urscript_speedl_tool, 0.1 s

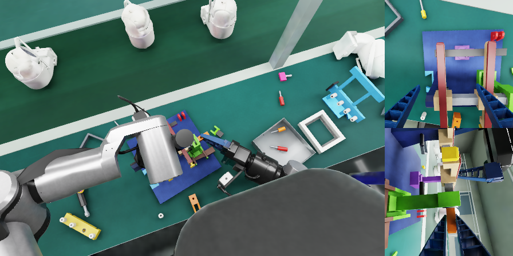R 38 766 240, -88 -1 48, 1 -100 -1, 14. L -99 752 186, -14 96 22, 85 0 52, 97. Camera 878, 0 94 33, 100 0 0

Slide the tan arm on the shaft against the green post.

speedl(in_tool([0.000, 0.000, 0.000, 0.00, 0.00, 0.00]), a=5) # right
rq_move(255) # right
speedl(in_tool([0.000, 0.008, 0.005, 0.00, 0.00, 0.00]), a=5) # left
rq_move(0) # left
